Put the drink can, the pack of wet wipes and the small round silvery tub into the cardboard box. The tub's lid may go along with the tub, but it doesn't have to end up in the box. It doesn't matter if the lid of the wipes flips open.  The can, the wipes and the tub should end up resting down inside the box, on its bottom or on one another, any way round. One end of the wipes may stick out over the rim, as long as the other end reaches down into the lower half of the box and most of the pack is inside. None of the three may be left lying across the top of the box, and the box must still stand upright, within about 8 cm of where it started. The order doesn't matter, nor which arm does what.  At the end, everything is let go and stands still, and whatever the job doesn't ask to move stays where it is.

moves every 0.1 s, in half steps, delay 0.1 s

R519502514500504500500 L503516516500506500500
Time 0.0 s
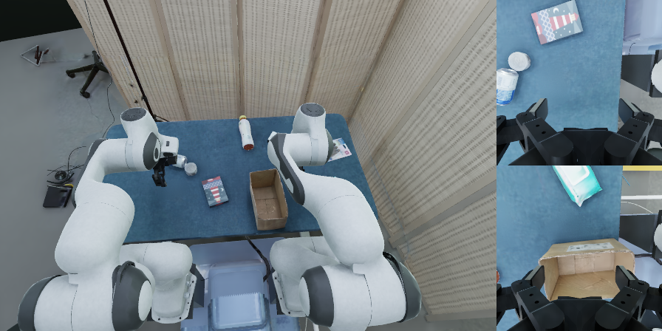C557 R549721390499600500505500400085e556636271 L425722383503600498507498400085e430636267

R536502525500510500500 L505534535500510500500
R565506545500516500500 L509564565500516500500
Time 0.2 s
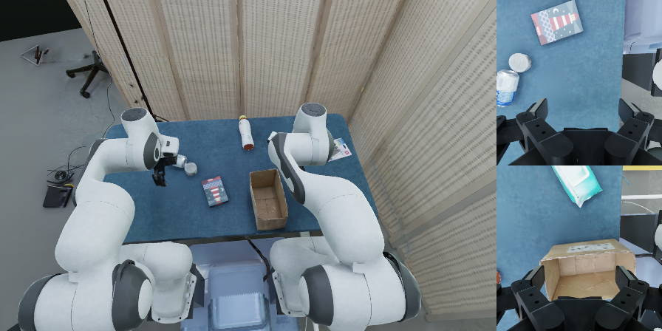C557 R551721391499600500502500400085e555636272 L426723385502600498504498400085e430635269

R576506556500520500500 L511578585502522500500
R589508565500522500500 L511588597502526502500
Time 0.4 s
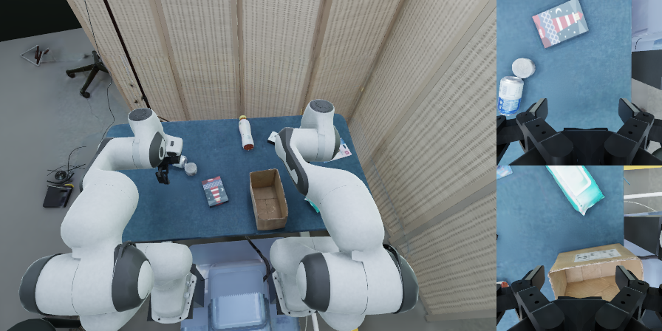C557 R558721396499600500495500400085e554634278 L427731392502600498497498400085e429631279

R593508567498524500500 L510590599502528502500
R587506563498522500500 L512592599502528500500
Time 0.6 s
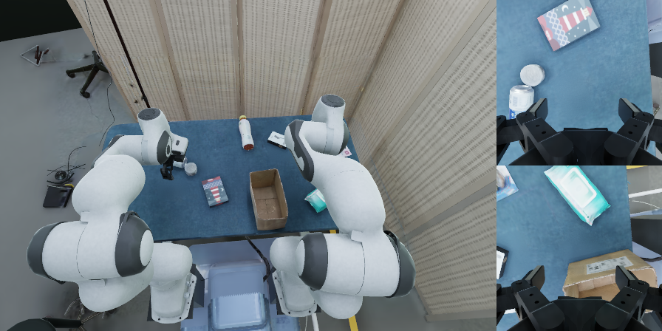C557 R568722402499600500486500401085e554631286 L428740402501600498486499401085e428629294

R578504558500520498500 L512590599502528500500
R557502543500514498500 L512592599500526500500
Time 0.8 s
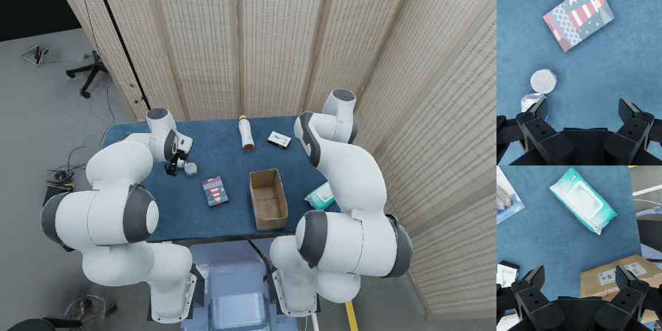C557 R577723409499600500478500402085e555629294 L429750412501600499476499403085e428629309

R544504529500510500500 L514592599500526500500
R521502516 L511594585500522500500
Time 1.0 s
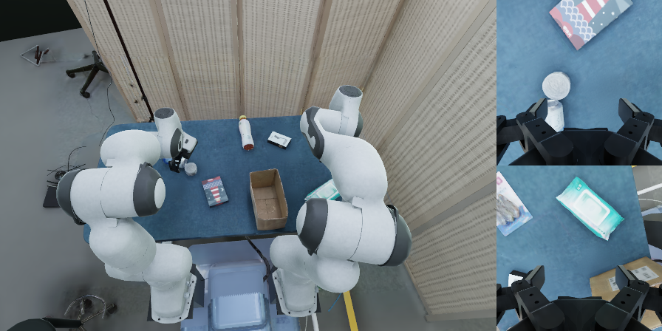C557 R583723413499600500473500404085e556629299 L430760422500600499466499406085e429632324

R508500507 L509592567502518500500
R496498500 L505570535502510500500
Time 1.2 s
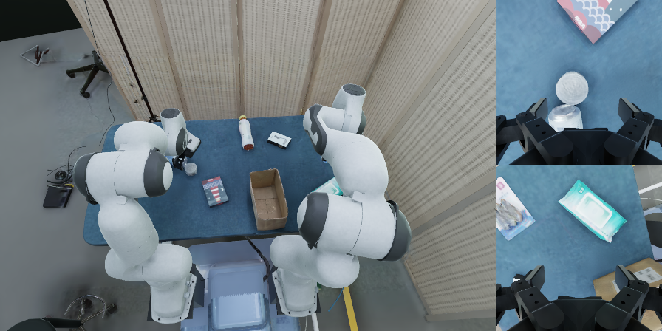C557 R585724414499600500472500404085e556628301 L431771430500600499458499409085e430637337

L503550516
L502520502
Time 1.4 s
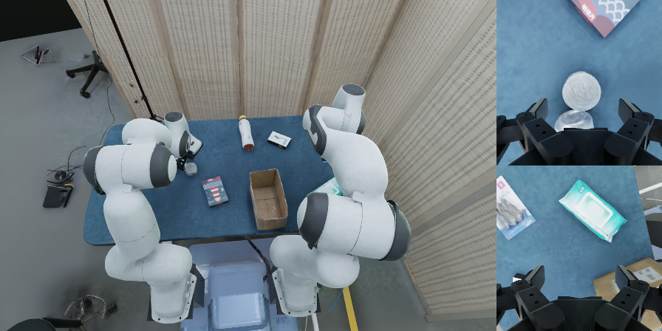C557 R584724414499600500472500404085e556628301 L432778433500600499456499410085e430640344

L502504502
hold
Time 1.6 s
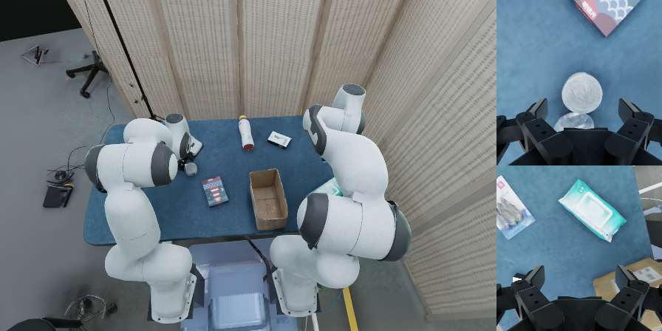C557 R584723414499600500472500404085e556628301 L432779433500600500456500410085e430641345

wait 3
L500518500
L500538500
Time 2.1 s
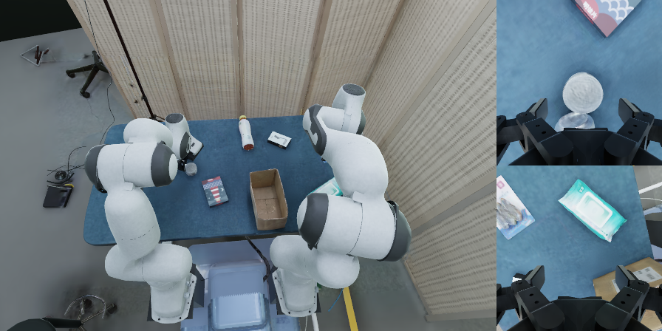C557 R584724414499600500472500404085e556628301 L432780433500600500456500410085e430641345

L500556500
L502558502
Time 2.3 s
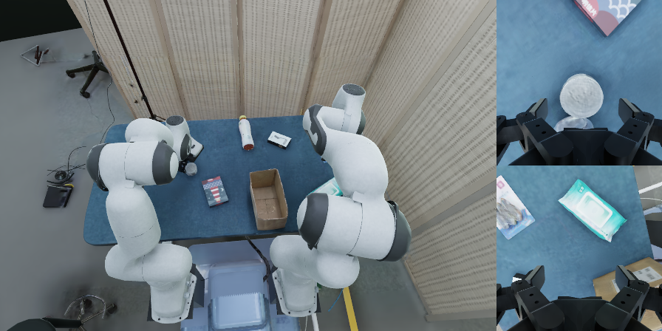C557 R584723414499600500472500404085e556628301 L432784433500600499456499410085e430643348

L502542504
L500534504
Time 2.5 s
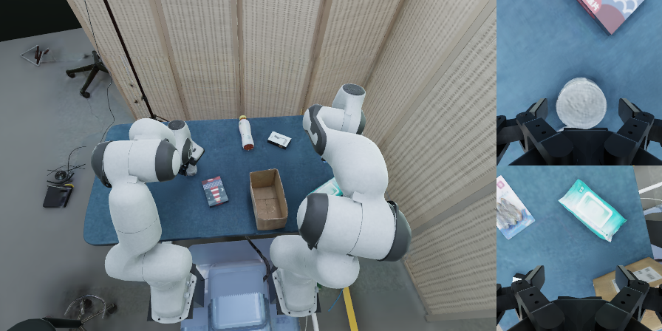C557 R584723414499600500472500404085e556628301 L432790433500600499456499410085e431645351

L500516504500502500460
L500506502500502500460
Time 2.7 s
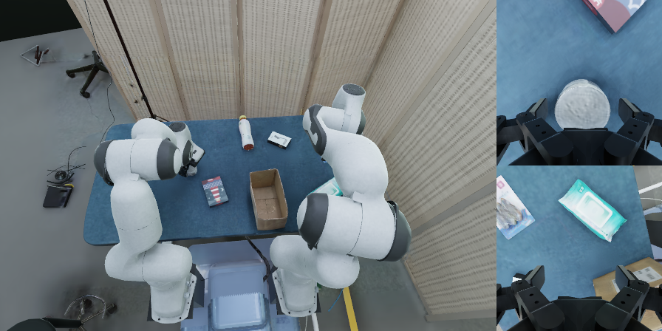C557 R584723414499600500472500404085e556628301 L432793433500600499456499410084e431647353

L500498504500500500460
L500498500500500500460
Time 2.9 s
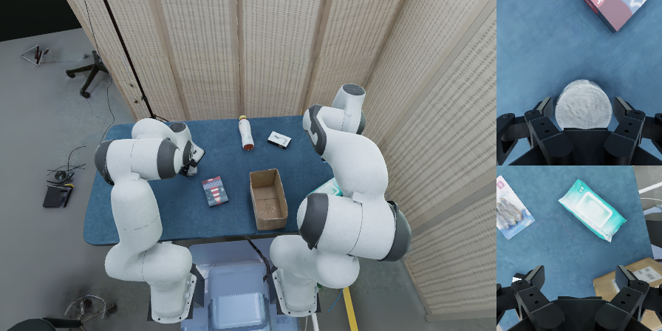C557 R584723414499600500472500404085e556628301 L432793433500600499456499410068e431647353

L500500500500500500460
L500500500500500500460
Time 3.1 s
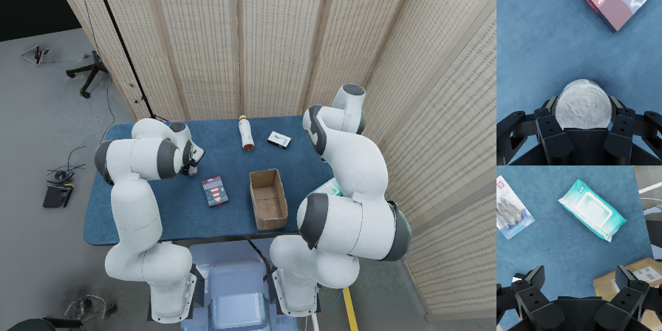C557 R584723414499600500472500404085e556628301 L432793433500600499456499410058e431647353

L500500500500500500460
L500500500500500500460
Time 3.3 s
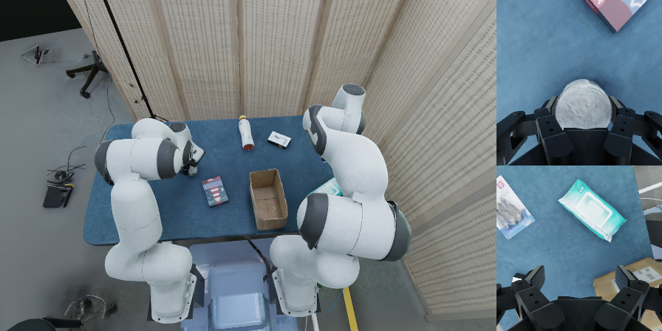C557 R584723414499600500472500404085e556628301 L432793433500600499456499410058e431647353

L500476500
L500454500
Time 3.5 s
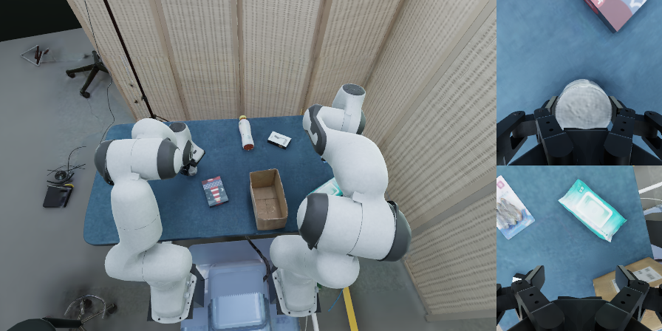C557 R584723414499600500472500404085e556628301 L432792433500600499456500410058e431647353

L504414498
L506394494
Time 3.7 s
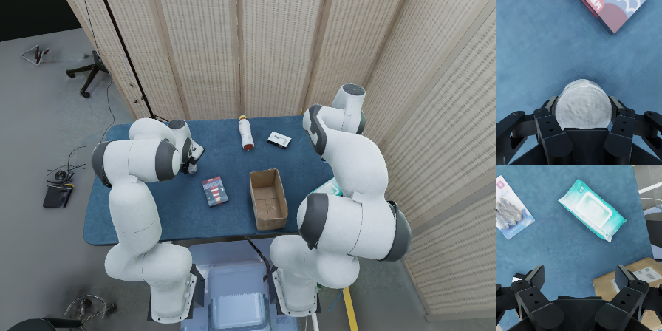C557 R584723414499600500472500404085e556628301 L432786434500600500456500410058e430644349

L534386481498494500490
L557392468498490500490
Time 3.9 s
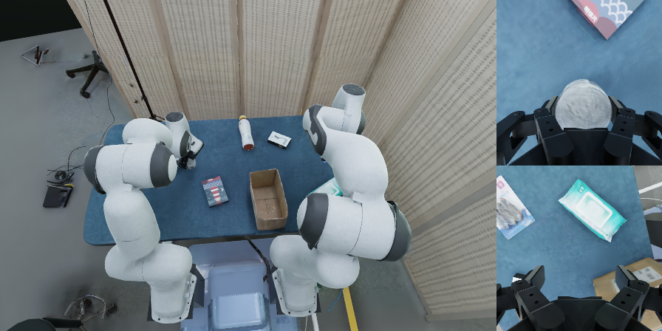C557 R584723414499600500472500404085e556628301 L434774433500600500457500410058e430639341

L588416455500486502490
L596434449500484502490
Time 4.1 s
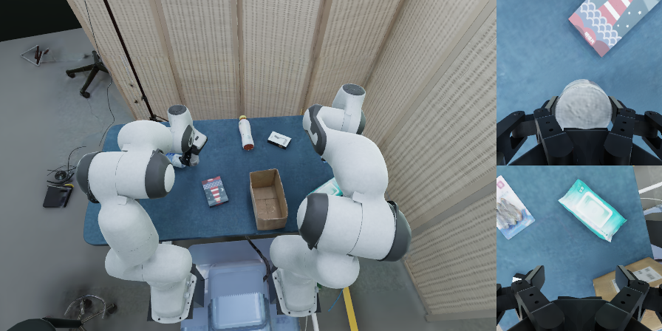C557 R584723414499600500472500404085e556628301 L441763430501600499460499408058e432635333

L604448446500484502490
L604450448500482500490
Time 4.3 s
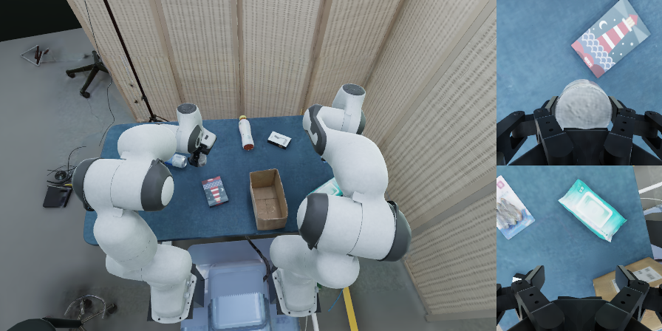C557 R584723414499600500472500404085e556628301 L452757424500600499466499406058e433632325

L606454448500480500490
L608458446500480500490
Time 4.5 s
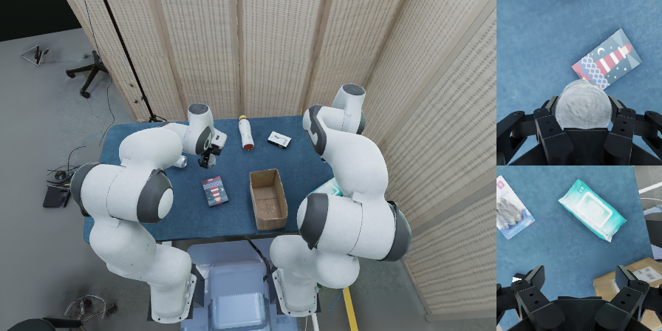C557 R584723414499600500472500404085e556628301 L464751419500600499473499404058e434631320

L613470445500480500490
L613478445500480500490
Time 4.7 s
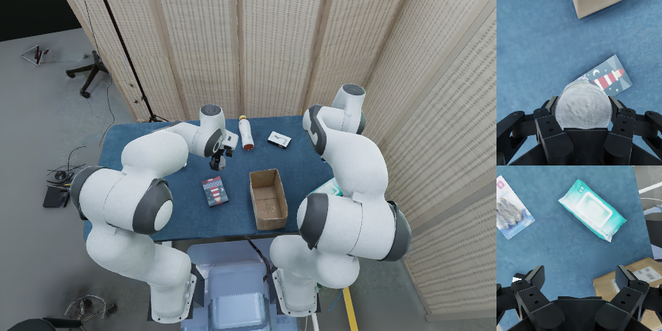C557 R584723414499600500472500404085e556628301 L476747413500600499480499402058e435630316

L615492445500478500490
L617498445500476500490
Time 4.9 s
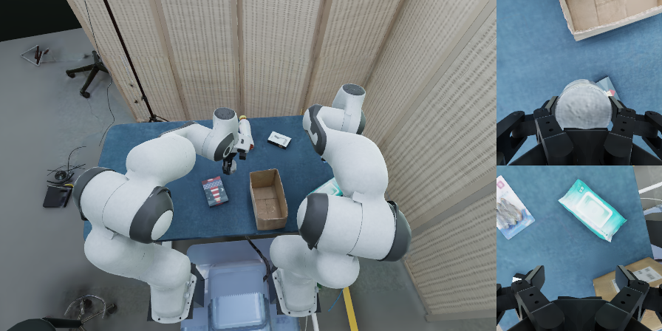C557 R584723414499600500472500404085e556628301 L488746407500600499488499401058e437630313

L617504445500476500490
L616506447500476500490
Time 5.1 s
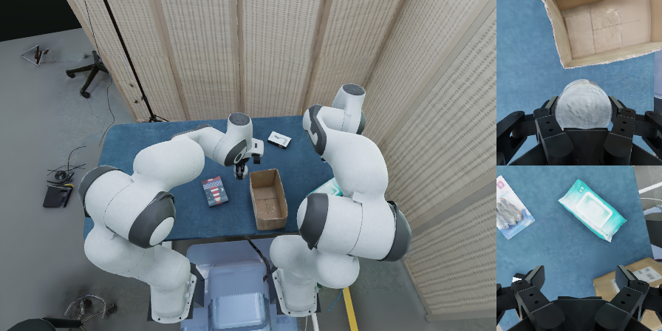C557 R584723414499600500472500404085e556628301 L500745400500600499497499400058e439630313

L606504454500478500490
L600504458500482500490
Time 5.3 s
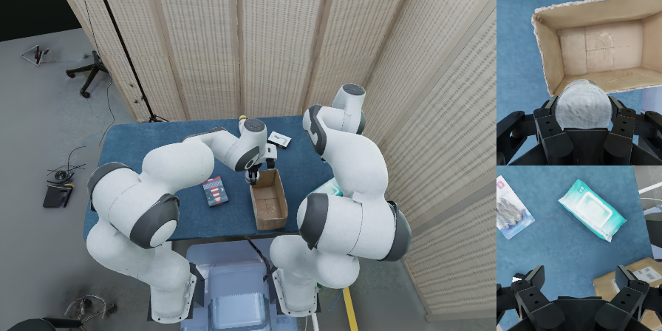C557 R584723414499600500472500404085e556628301 L512746394501600499505499400058e441630314

L568504471500486502490
L548504482500490502490
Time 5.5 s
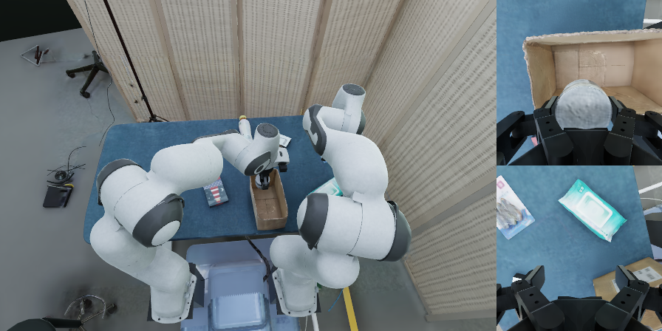C557 R584723414499600500472500404085e556628301 L522746390501600499512499401058e444631316

L518500495
L506500500
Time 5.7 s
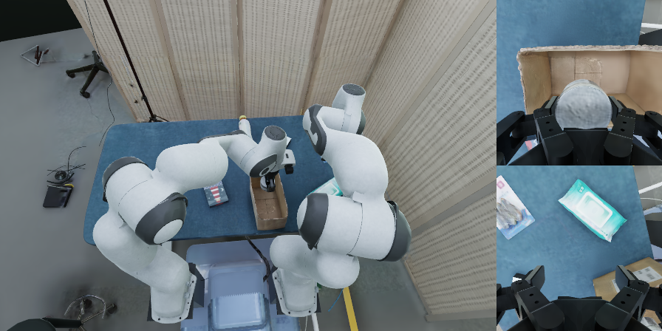C557 R584723414499600500472500404085e556628301 L526747388500600499514499401058e445632318

hold
hold
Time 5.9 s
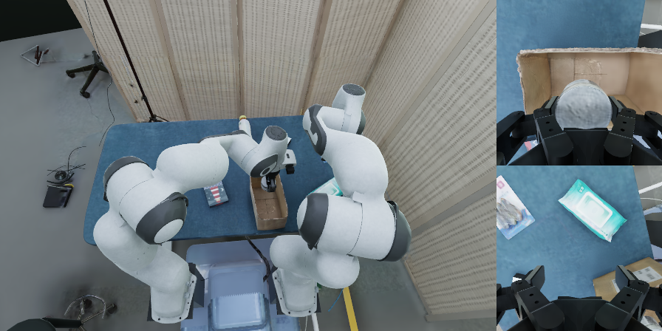C557 R584723414499600500472500404085e556628301 L526747388500600499515499401058e446632318

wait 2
L500522502
L500544504502498500490
L502576506
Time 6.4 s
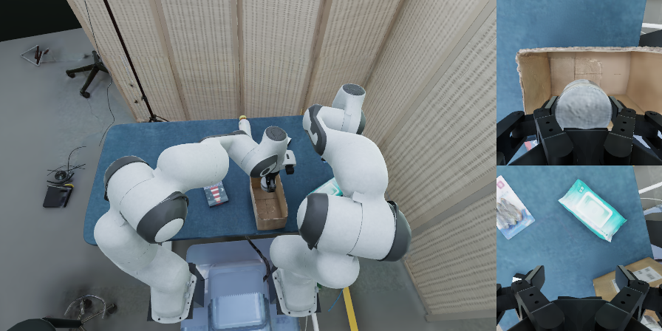C557 R584723414499600500472500404085e556628301 L526749389500600499515499401058e446632319

L501590508
L503594508
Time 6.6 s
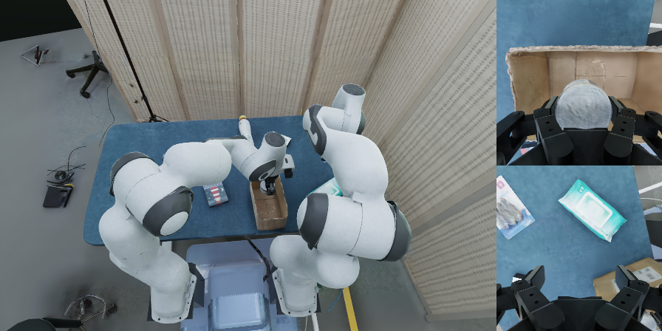C557 R584723414499600500472500404085e556628301 L526758389500600500516500401058e448634324

L503592510
L503588510
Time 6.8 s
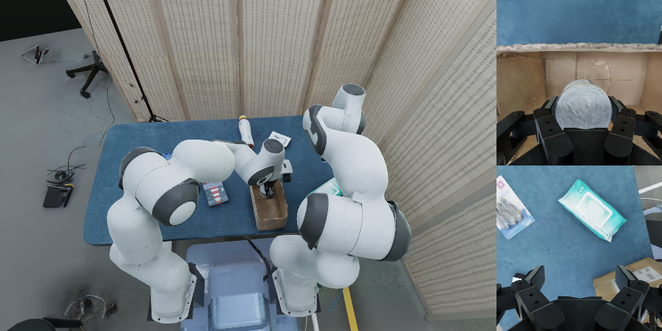C557 R584723414499600500472500404085e556628301 L526768390500600499516499401058e451637330

L501588510
L503574508
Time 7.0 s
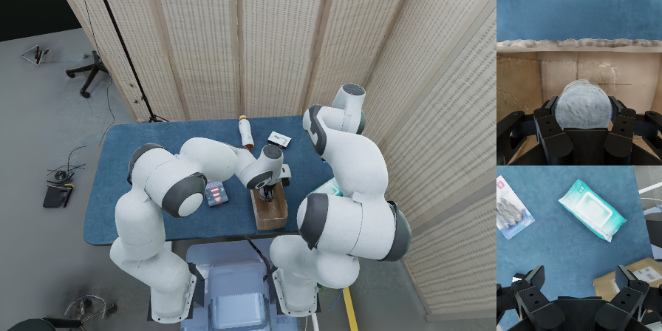C557 R584723414499600500472500404085e556628301 L526777391500600499516499401058e454640336

L504558506
L504536506
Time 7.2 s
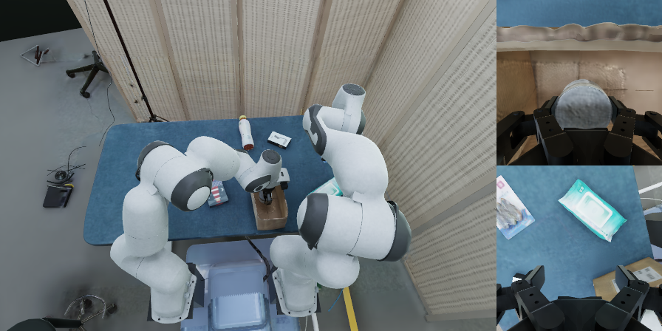C557 R584723414499600500472500404085e556628301 L526785391500600499516499401058e457644340

L502528506
L502514504500500500514
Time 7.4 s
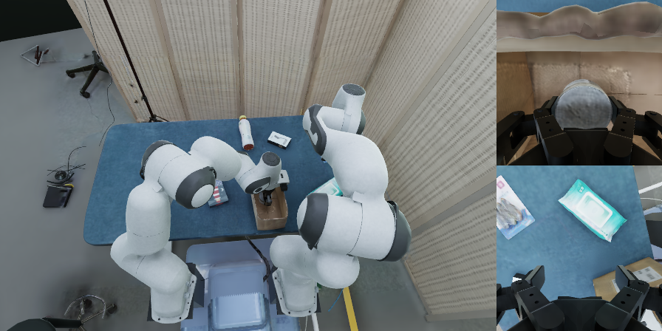C557 R584723414499600500472500404085e556628301 L526789392500600500516500401058e458646342

L502504500500500500511
L502496500500500500511
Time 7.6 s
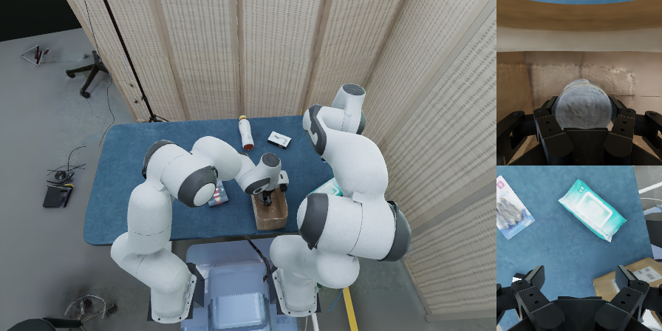C557 R584723414499600500472500404085e556628301 L526790392500600499516500401060e459647343

L502498498500500500506
hold
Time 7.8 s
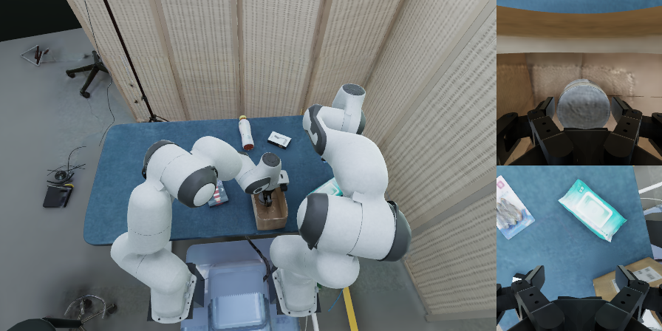C557 R584723414499600500472500404085e556628301 L526790392500600500516500401069e459647343

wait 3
L500476500
L500452500
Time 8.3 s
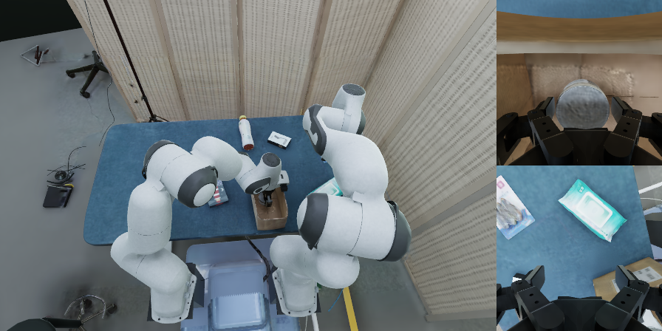C557 R584723414499600500472500404085e556628301 L526789392500600500516500401069e458646342

L498414500
L496396498
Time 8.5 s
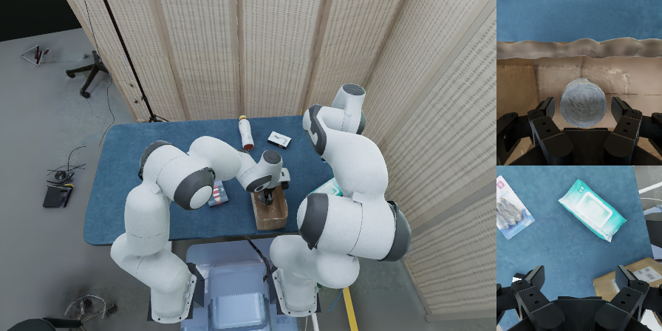C557 R584723414499600500472500404085e556628301 L527783392500600500516500401069e457643339

L496382498
L496378496
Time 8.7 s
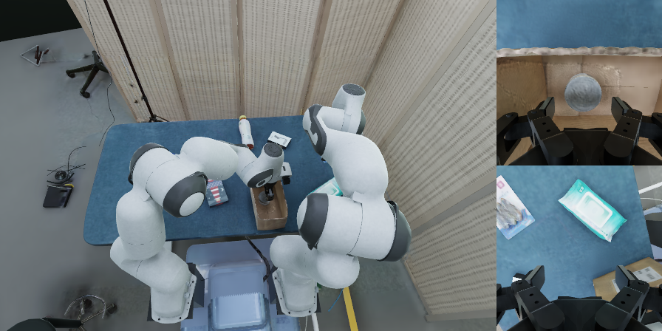C557 R584723414499600500472500404085e556628301 L526771392500600500516500401069e453639333

L490378499498500500516
L484380505498502500516
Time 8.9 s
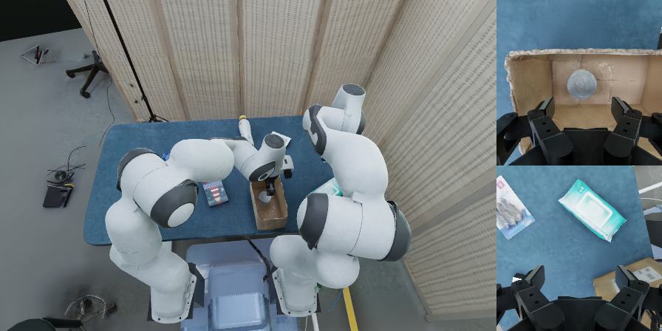C557 R584723414499600500472500404085e556628301 L526758392500600500516500401070e449635325

L442420526500508500514
L409458541500514500505
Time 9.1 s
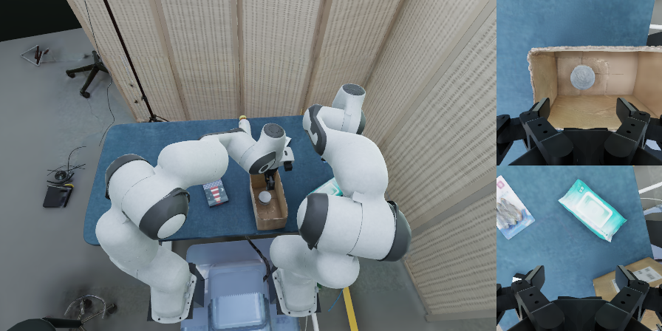C557 R584723414499600500472500404085e556628301 L523745393500600500514500401082e445632319

L384504551498514500500
L388514551498514500500
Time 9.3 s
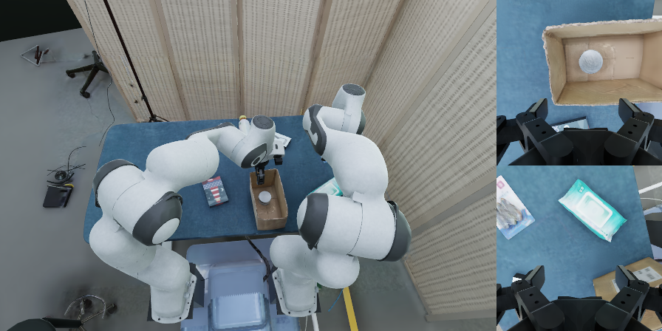C557 R584723414499600500472500404085e556628301 L512743398500600500509500400085e442631316

L392518550500516500500
L390518552502516498500
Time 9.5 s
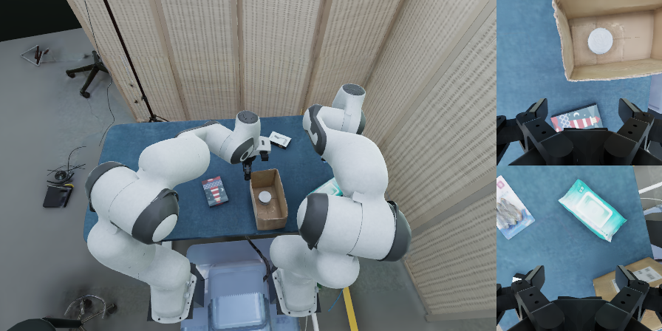C557 R584723414499600500472500404085e556628301 L500744404499600499503499400085e440630315

L388520551502514498500
L390522550500514500500
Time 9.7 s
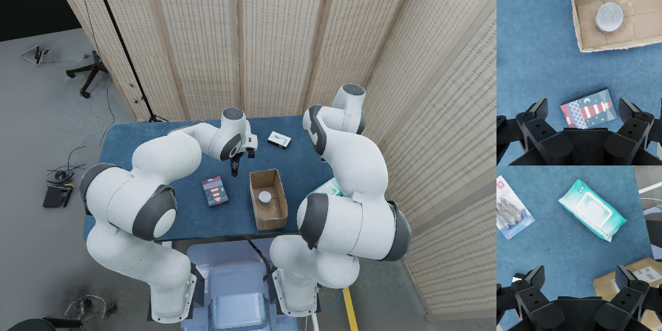C557 R584723414499600500472500404085e556628301 L488746410500600500498500400085e438630316

L392526550500512500500
L394530554500510500500
